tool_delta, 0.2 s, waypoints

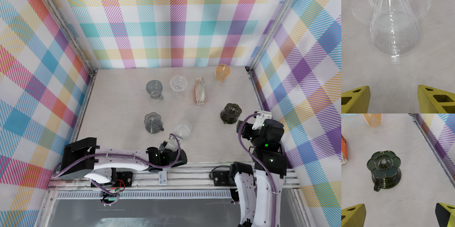R 352 642 309, 20 57 80, 97 -1 -23, 68. L 6 779 253, 28 71 64, 89 5 -45, 46. Camera 854, -1 87 50, 100 1 0

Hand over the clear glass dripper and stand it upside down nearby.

R500500500500500500501 L527493432502501494524
